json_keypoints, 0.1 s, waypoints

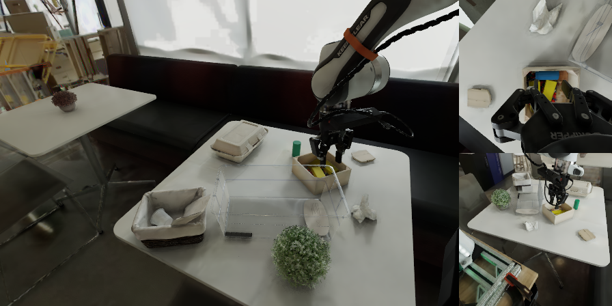R 455 -201 88, -15 9 -99, 54 84 -1, 53. Camera 272 471 573, 55 -62 -56, -77 -63 -7
{"arm": {"points": [473.0, -211.9, 205.9, 435.6, -231.9, 87.8, 475.3, -170.7, 87.5]}}

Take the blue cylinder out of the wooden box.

{"arm": {"points": [476.4, -213.2, 203.1, 438.8, -232.5, 85.0, 478.5, -170.9, 85.0]}}
